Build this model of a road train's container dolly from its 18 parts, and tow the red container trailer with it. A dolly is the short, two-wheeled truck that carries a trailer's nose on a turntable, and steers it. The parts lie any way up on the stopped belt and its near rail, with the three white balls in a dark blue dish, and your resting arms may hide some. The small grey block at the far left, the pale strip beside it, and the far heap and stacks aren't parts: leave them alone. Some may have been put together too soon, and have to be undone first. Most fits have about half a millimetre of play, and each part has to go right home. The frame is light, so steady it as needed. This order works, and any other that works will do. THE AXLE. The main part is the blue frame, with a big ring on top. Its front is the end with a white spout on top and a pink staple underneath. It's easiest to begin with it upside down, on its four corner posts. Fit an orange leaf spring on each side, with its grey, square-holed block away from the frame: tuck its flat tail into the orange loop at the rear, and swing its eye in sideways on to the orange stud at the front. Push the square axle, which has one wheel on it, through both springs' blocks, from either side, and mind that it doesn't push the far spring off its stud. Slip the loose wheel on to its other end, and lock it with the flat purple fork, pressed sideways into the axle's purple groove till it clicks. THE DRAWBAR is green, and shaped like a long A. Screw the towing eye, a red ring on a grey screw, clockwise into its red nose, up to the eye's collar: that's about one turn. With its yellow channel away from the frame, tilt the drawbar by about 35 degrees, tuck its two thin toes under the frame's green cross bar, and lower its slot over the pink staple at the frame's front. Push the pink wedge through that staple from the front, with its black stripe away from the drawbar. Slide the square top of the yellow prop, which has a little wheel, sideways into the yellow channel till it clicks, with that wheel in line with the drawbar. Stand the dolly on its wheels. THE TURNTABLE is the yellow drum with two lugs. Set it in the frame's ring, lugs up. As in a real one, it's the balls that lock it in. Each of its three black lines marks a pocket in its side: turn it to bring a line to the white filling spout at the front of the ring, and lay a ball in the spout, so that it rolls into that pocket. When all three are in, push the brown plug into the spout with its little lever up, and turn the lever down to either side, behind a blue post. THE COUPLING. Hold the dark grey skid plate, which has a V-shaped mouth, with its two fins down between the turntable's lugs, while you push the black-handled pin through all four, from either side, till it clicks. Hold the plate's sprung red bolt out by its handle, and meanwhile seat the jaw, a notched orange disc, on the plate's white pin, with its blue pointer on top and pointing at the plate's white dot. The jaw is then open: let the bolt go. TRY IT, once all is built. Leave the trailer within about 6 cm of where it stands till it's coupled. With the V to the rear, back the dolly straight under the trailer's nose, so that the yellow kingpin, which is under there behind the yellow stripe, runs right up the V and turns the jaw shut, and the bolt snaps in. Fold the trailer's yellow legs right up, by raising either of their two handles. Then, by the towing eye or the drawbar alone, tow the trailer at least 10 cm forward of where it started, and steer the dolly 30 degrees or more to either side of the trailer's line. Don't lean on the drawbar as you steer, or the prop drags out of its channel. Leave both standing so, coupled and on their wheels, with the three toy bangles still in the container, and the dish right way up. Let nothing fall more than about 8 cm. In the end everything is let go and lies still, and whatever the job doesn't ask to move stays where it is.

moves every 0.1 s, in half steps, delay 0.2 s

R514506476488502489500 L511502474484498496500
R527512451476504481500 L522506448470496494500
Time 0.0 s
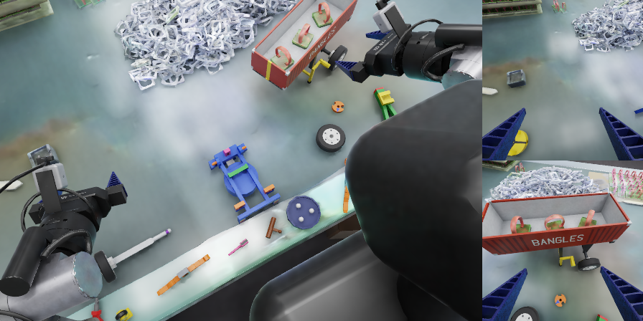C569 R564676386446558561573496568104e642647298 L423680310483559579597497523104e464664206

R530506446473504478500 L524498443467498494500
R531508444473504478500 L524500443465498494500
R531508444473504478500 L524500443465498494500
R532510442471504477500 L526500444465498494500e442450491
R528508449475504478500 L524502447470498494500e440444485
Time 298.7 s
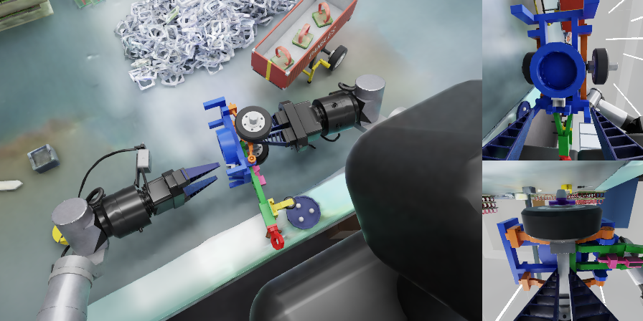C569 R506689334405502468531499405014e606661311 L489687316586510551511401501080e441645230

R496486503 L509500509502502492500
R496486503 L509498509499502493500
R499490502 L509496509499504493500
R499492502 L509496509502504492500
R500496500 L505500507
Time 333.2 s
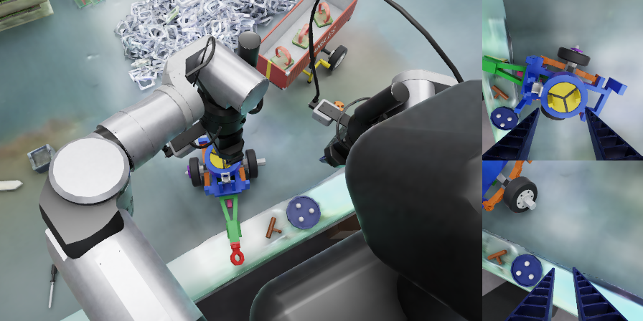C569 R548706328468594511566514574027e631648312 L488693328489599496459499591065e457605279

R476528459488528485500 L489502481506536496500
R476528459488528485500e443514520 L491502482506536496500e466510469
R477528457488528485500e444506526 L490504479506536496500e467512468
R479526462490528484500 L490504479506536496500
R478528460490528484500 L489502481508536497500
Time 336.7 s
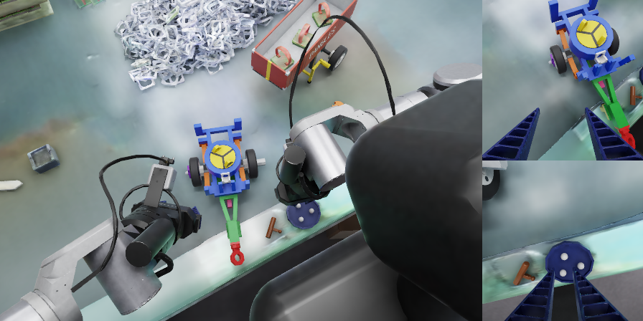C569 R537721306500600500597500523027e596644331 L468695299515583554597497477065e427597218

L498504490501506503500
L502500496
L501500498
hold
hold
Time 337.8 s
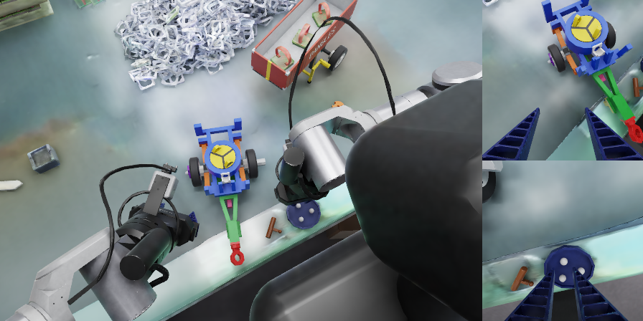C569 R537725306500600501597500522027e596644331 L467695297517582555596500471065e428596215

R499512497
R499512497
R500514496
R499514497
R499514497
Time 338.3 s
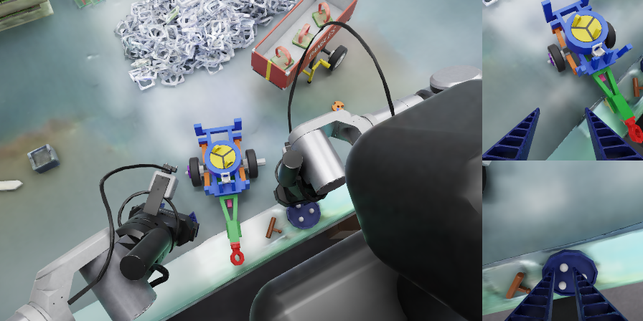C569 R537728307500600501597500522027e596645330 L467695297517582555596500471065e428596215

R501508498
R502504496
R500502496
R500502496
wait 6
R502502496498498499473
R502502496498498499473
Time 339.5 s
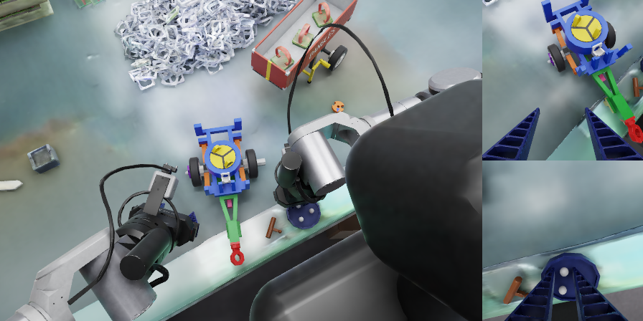C569 R537730307500600500597500522027e596646330 L467695297517582555596500471065e428596215

R501502498500500500486
R498500499500500500490
R498498499500500500490
R500498500500500500490
R501498498
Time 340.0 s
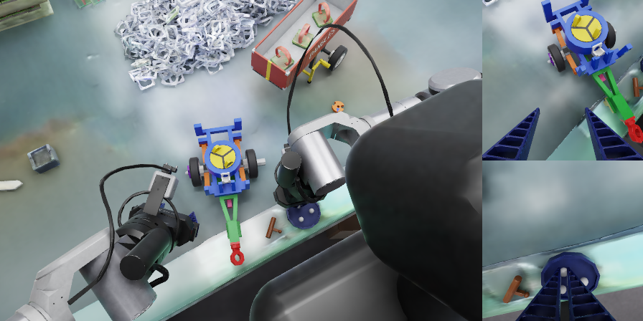C569 R537729306500600500597500523010e595645330 L467695297517582555596500471065e428596215

R499500497
R500500500
hold
R500470500
R500442500
R489414504
R485400503
R473394509503502504490
R466396510504502504490
R444410514504502504490e439434527
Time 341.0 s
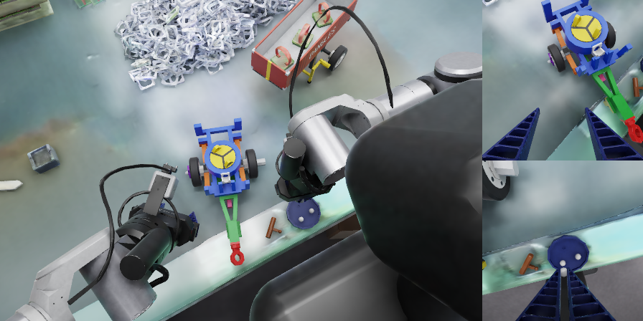C569 R536709306501600500598499522010e591637335 L467695297517582555596500471065e428596215

R424422517505502503490e423426524
R420454525506502501490
R425484520504502500490
R430496518503504499490
R430498518504504502490e443462493
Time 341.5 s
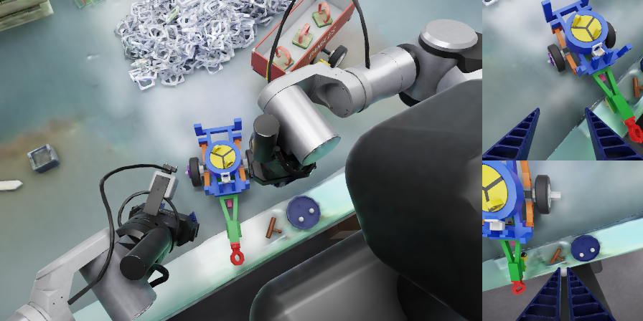C569 R519693310500600503598500520010e576625338 L467695297517582555596500471065e428596215

R430500518e444458492
R431502521504504500490
R436510517504504500490
R443516516504504500490
R453516512
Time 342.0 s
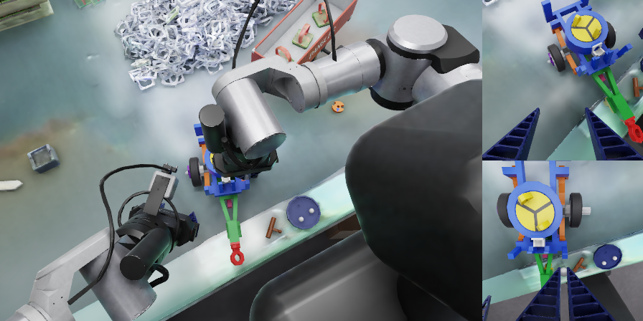C569 R501694314499600506599500517010e562620334 L467695297517582555596500471065e428596215

R463512511502502501490
R473508509e479484489
R487514504502502501490e487486495
R496518504
R500518500
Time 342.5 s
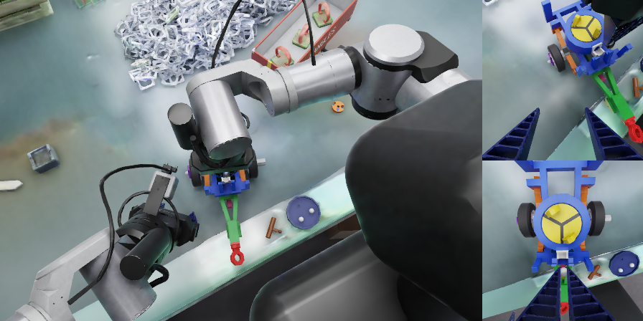C569 R492697317498600508599500515010e555620330 L467695297517582555596500471065e428596215

R498516499
R498516499
R498516499
R498516499
R498512499
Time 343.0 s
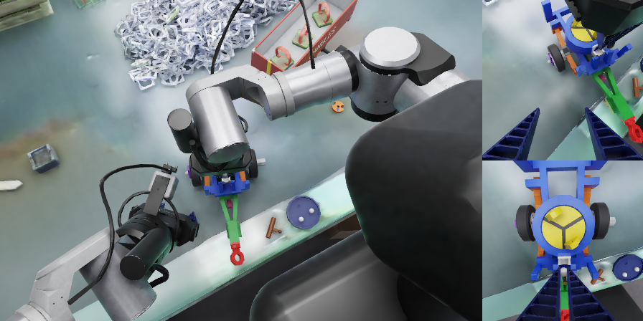C569 R492701317499600508599500515010e554620330 L467695297517582555596500471065e428596215

R500508500
hold
hold
hold
hold
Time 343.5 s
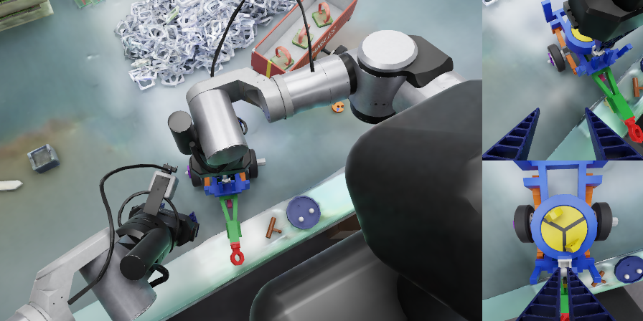C569 R492702317499600508599500515010e554621329 L467695297517582555596500471065e428596215

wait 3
R500504500
R502510501
R503512499
R503512499
R502512501
R502510501
R503506499
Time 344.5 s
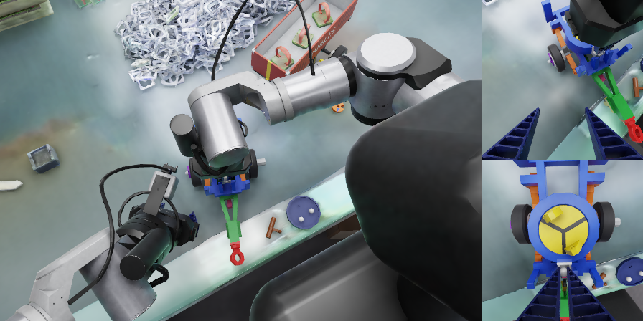C569 R492705317498600508599500515010e554622329 L467695297517582555596500471065e428596215

R504504497
R504504497
R503504499
R503504499
R503504499
R503504499
R503504499
R503504499
R503504499
R503502499
R503500499
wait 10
R503500499500500500514
R503500499500500500509
R503500499500500500506
hold
hold
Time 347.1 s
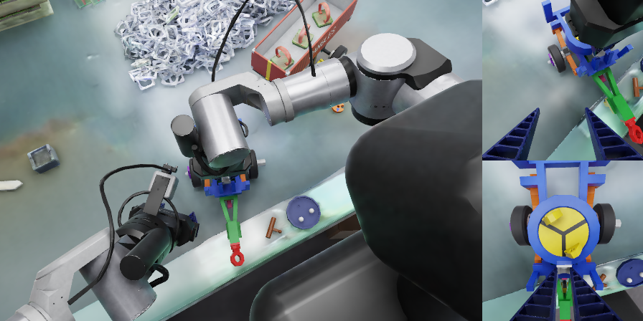C569 R492705317498600508599501515019e554623329 L467695297517582555596500471065e428596215

hold
hold
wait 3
R498482499
R499464497
R496454498
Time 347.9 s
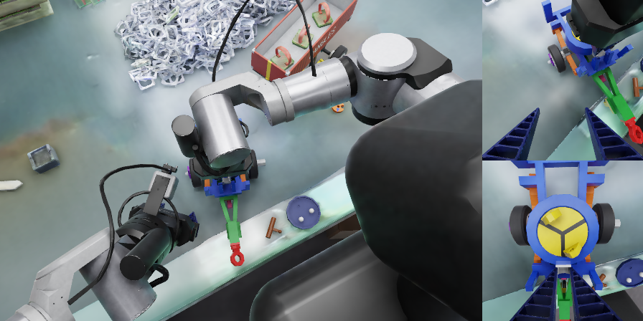C569 R493704317499600508599500515019e555622329 L467695297517582555596500471065e428596215

R494454499
R495472506499516502540
R495490513496530503540
R498500517495534502535
R495502518495536502516
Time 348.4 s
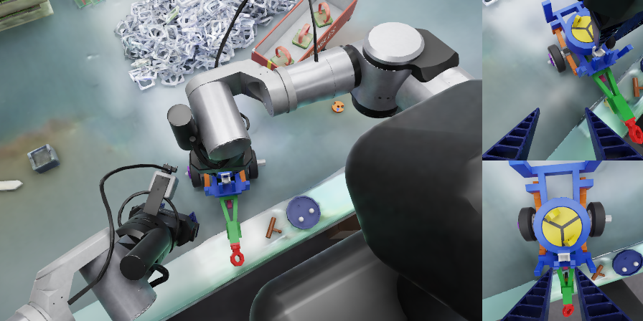C569 R492697317499600507600501504052e555619331 L467695297517582555596500471065e428596215

R494500517497536501506
R496500516497536501500
R496500516495536502500
R497502519495536502500
R495502518497534501500
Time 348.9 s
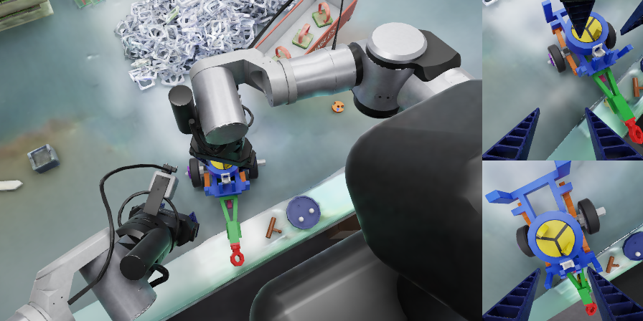C569 R492697322500600504596501471067e556620331 L467695297517582555596500471065e428596215

R495500515497534501500
R495500515496536500500
R496502516496536500500
R497500510497520501500
R496500507497516501500
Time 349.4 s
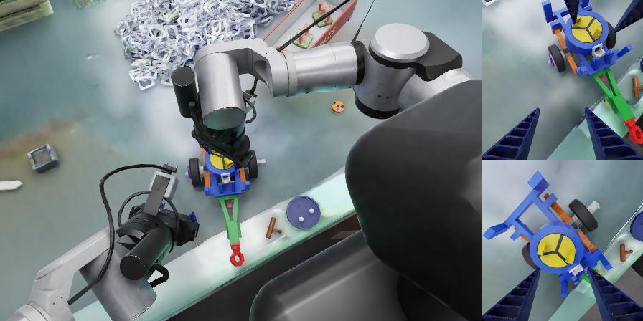C569 R491698326501600501581500442067e557621331 L467695297517582555596500471065e428596215

R496500512497524501500
R497500510497522501500
R496500512497522501500
R495500513497526501500
R496500512498524499500
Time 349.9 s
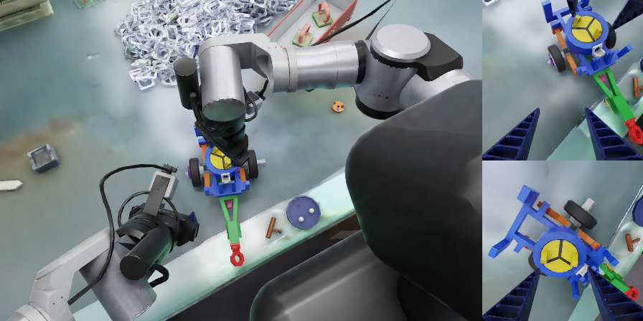C569 R491698328501600499570499428067e558621332 L467695297517582555596500471065e428596215

R497498505498512499500
hold
R496498498
hold
hold
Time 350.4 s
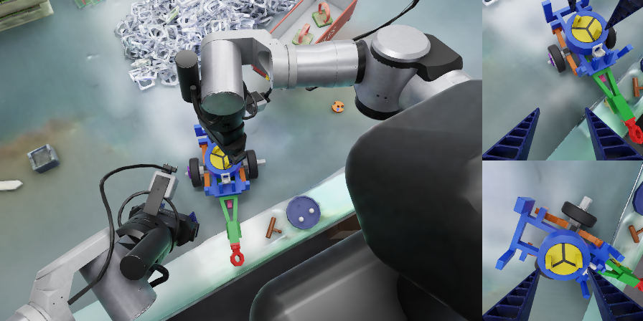C569 R491698330501600497561497421067e558621332 L467695297517582555596500471065e428596215

hold
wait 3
R500508500
R498514499502498501500
R499518497
R502512496
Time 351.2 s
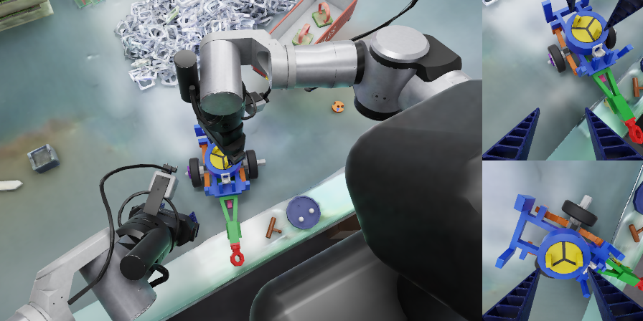C569 R490699330500600498562498421067e557622331 L467695297517582555596500471065e428596215

R501512498
R500514500
R501516498
R503516499
R503512499
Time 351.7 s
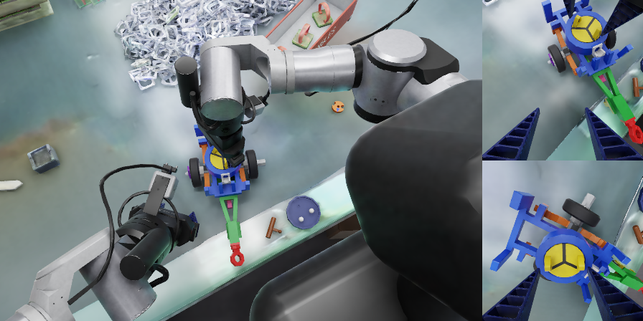C569 R490702329500600498562498422067e557623331 L467695297517582555596500471065e428596215

R502508501
R500504500
hold
hold
hold
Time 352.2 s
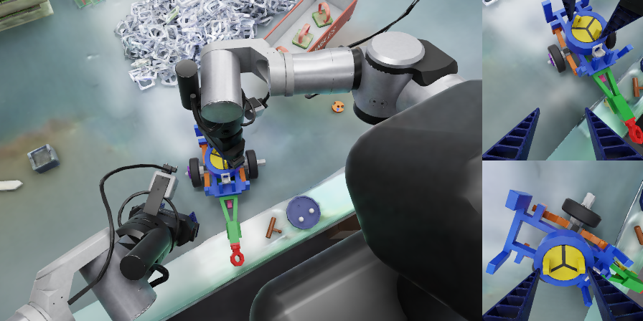C569 R490703329500600498562498422067e557624330 L467695297517582555596500471065e428596215

R502502501500500500460
R500502500500500500460
R500500500500500500460
R500500500500500500460
R500500500500500500460
hold
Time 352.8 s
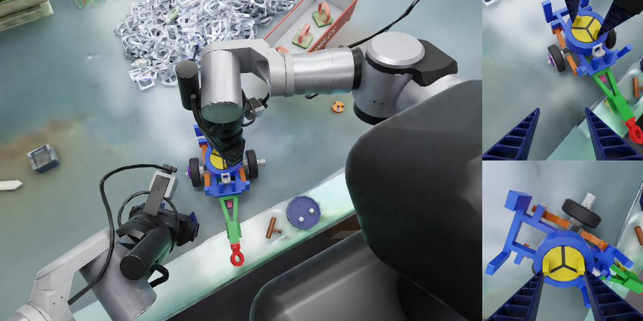C569 R490703329500600498562498422054e557624330 L467695297517582555596500471065e428596215

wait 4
R500500500500490500490
R500500500500480500490
R500500500500466500490
R500500500500456500490
R502500501500444500490
R502500501499434502490
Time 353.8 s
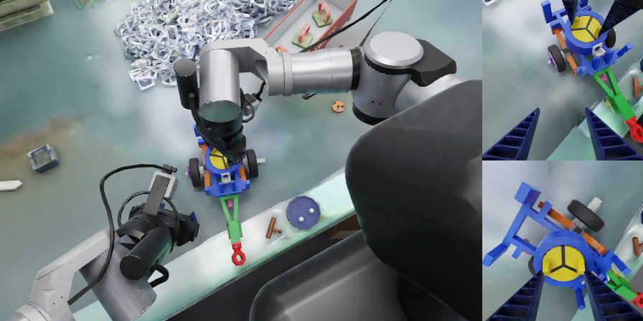C569 R490703329500600498580499439054e556623330 L467695297517582555596500471065e428596215

R502500501499428502490
R500500500502426501490
R500502500502424501490
R500500500500424500490
R500500500500424500490
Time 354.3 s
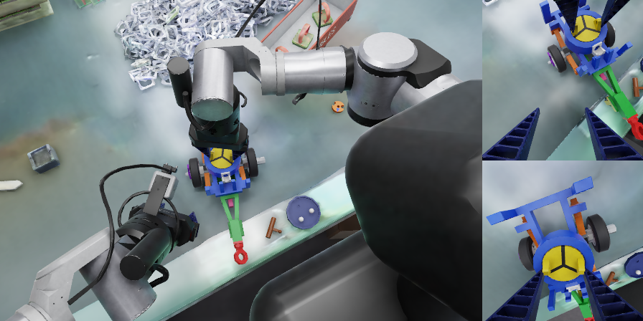C569 R490703329500600499600500504054e553621328 L467695297517582555596500471065e428596215

R501500498500424500490
R501500498500424500490
R501502498500424500490
R500500500500430500490
R500500500500436500490
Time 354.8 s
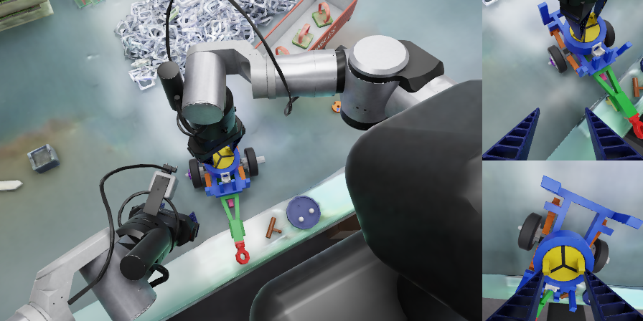C569 R490703329500600499571501570054e549620326 L467695297517582555596500471065e428596215

R501500498500454500490
R501500498500468500490
R501500498500480500490
R501500498500488500490
R501500498500494500490
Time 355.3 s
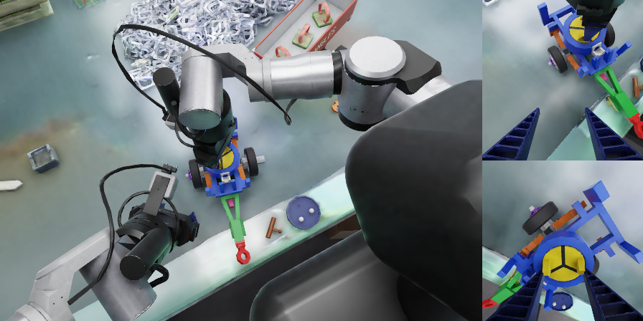C569 R490703329500600499539501592054e548619325 L467695297517582555596500471065e428596215

hold
hold
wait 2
R500500500500490500490
R500500500500480500490
R500500500500488500490
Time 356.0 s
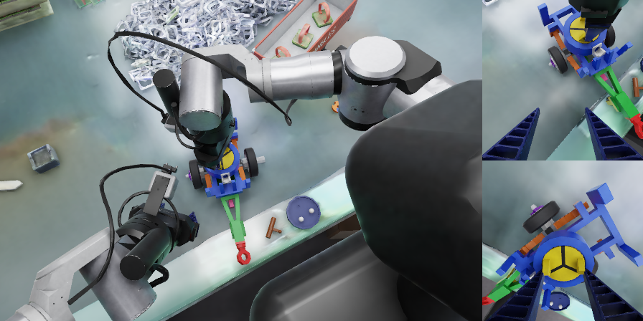C569 R490703329500600499534501594054e548619325 L467695297517582555596500471065e428596215

hold
hold
hold
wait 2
R500500500500500500514
R500500500500500500510
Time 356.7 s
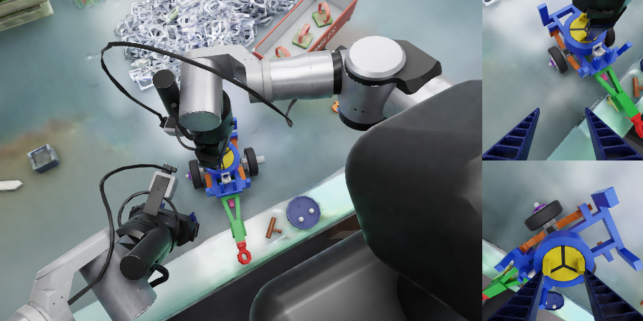C569 R490703329500600499529501596054e548619325 L467695297517582555596500471065e428596215

R500500500500500500508
hold
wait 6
R500476500
R500450500
R514452494500516500464
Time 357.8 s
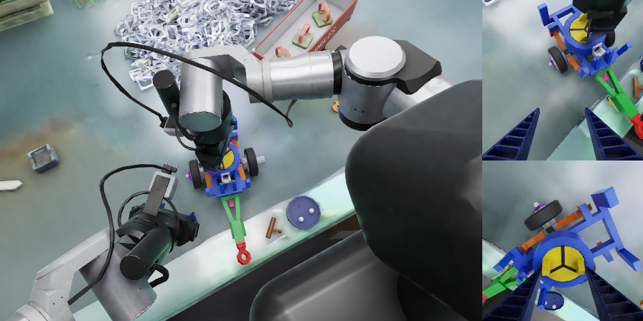C569 R491702329501600498529501596063e550619326 L467695297517582555596500471065e428596215

R531470482500532500464
R549484469500534500477
R558488460500530500495
R542494470500518500500
R541496472500518500500
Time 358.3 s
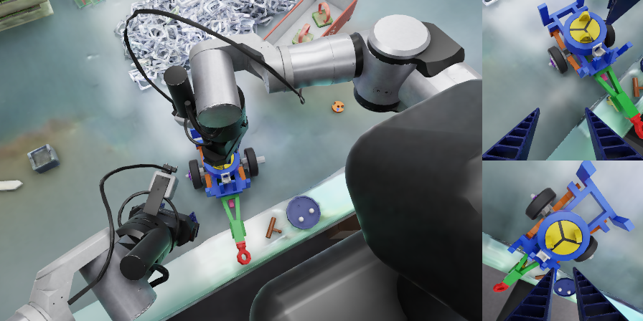C569 R499694324500600499553501585027e557616333 L467695297517582555596500471065e428596215

R553496466500526500500
R550498472501522498500
R549498469501520498500e537492516
R557500464500526500500e542490519
R551500470500520500500
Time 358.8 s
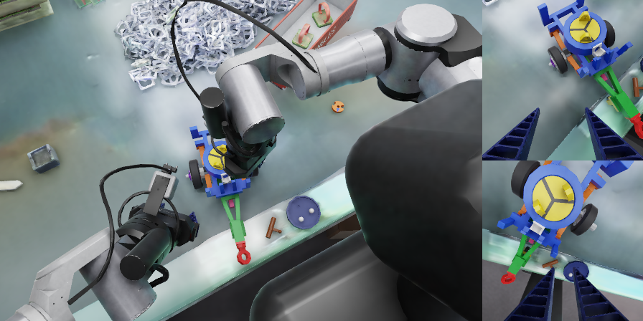C569 R510693316500600499570501572027e568617338 L467695297517582555596500471065e428596215

R552504468500520500500
R557506464501528498500
R552508468501522498500
R548520471500520500500
R552532468500524500500
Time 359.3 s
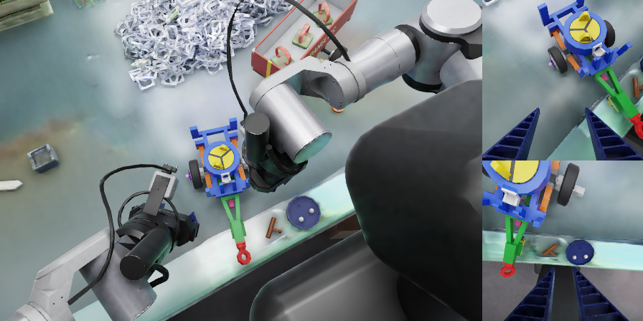C569 R524694307500600499584500554027e577617341 L467695297517582555596500471065e428596215

R550534467499522497500
R540546473499518497500
R535560480500518500500
R535562480500518500500
R526540484499512497500
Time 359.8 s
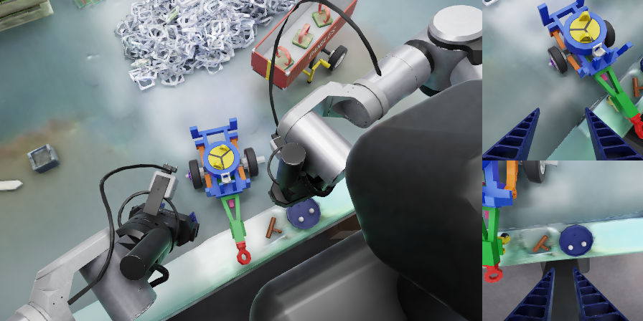C569 R533704300499600500593501536027e584623340 L467695297517582555596500471065e428596215

R516534490499508497500
R506536496500508500500
R509538496498506499500
R508530497500506500500
R508524497
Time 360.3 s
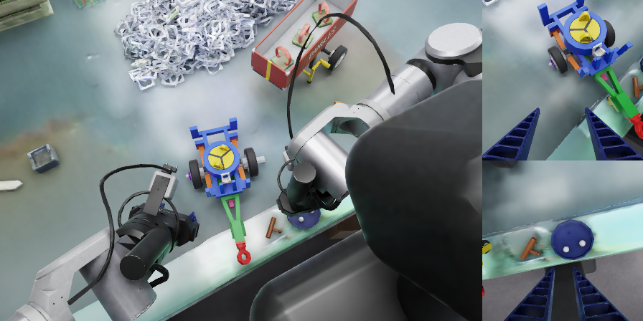C569 R537714298500600499596501527027e588630339 L467695297517582555596500471065e428596215

R506520496499502497500e506522492
R504516497499504497500e505520491
R503514499
R502514501
R504514500500502500500
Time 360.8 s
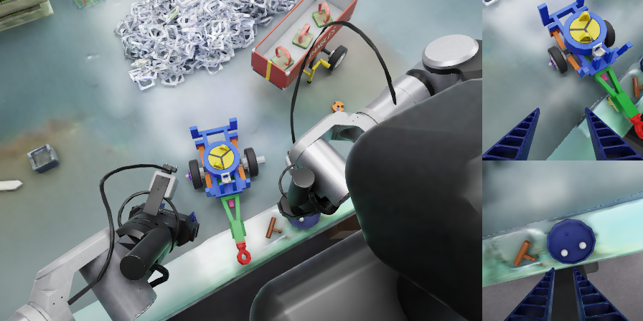C569 R538719297500600499597500524027e589634337 L467695297517582555596500471065e428596215

R504512500
R504508500
R504504502
hold
hold
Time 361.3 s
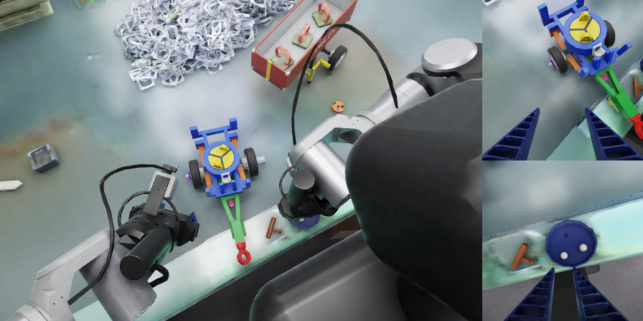C569 R538721297500600499597500523027e590635336 L467695297517582555596500471065e428596215

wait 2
R501516503
R501528503503502499500
R503528499
R502522496
R501516498
R499512497
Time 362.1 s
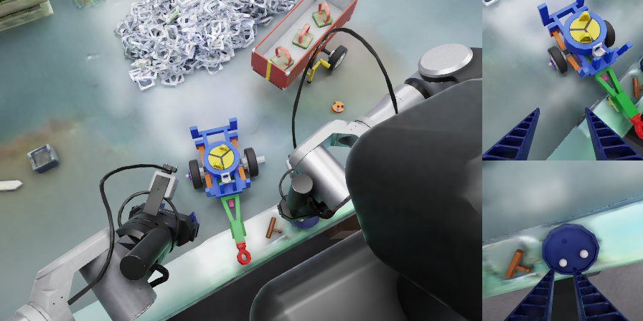C569 R539726298501600500598499522027e589637335 L467695297517582555596500471065e428596215

R498512499
R498512499
R501512498
R501512498
R501508498
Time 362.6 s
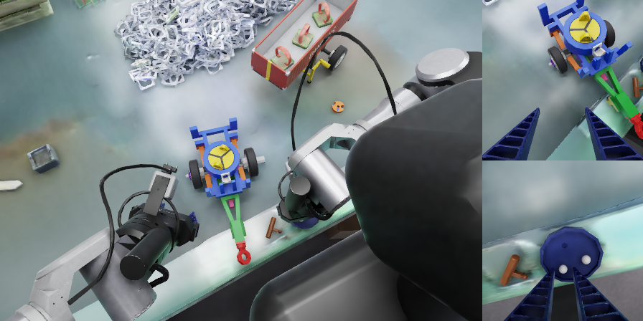C569 R539729298501600500598499522027e589639334 L467695297517582555596500471065e428596215

R499504497
hold
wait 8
R499502497500500500473
R499502497500500500473
R503500499500500500485
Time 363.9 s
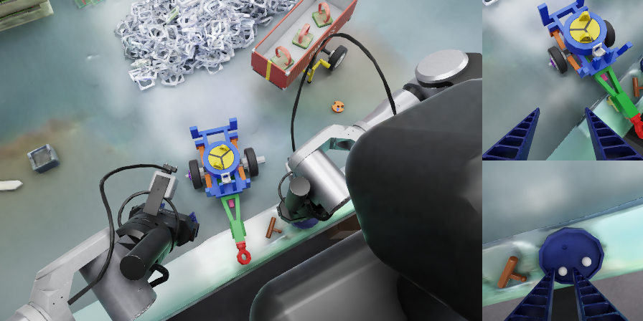C569 R538729298500600500597500522015e590639334 L467695297517582555596500471065e428596215

R503500499500500500490
R503500499500500500490
R501500498500500500490
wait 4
R500470500
R500440500
R486410506
R481396506
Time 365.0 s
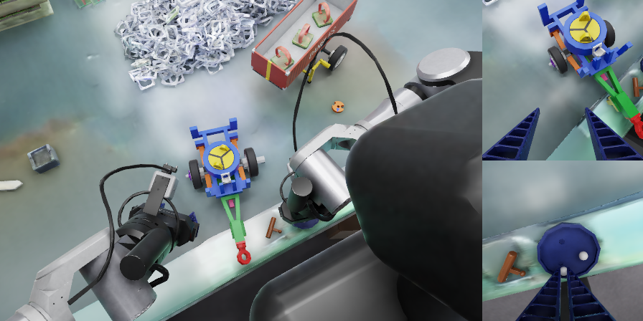C569 R539724297501600500598499522011e589636335 L467695297517582555596500471065e428596215

R468390515
R459392519504498502490e468454515
R435408530505498503490e451454509
R417426532504498504490
R416456538505500503490
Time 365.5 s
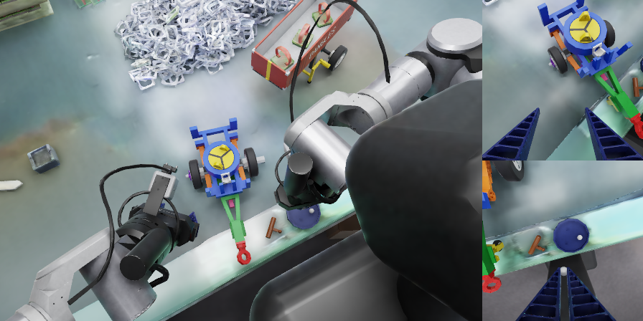C569 R532699300502600501597498523011e582626339 L467695297517582555596500471065e428596215

R425482534505502503490
R431492530e453474492
R454494519e471472496
R455498522504500502490
R443502525
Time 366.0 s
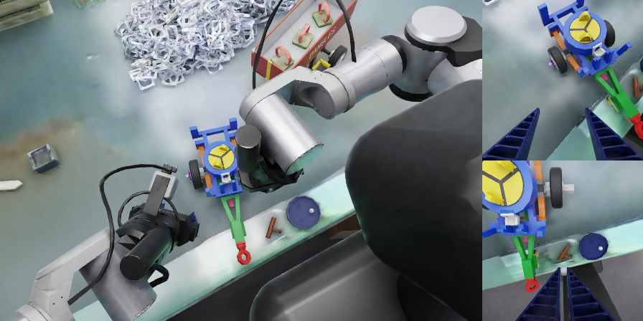C569 R514693307500600504597499522011e570619338 L467695297517582555596500471065e428596215

R428500531504500502490
R455498522
R457504519
R452512520504500502490
R452512520
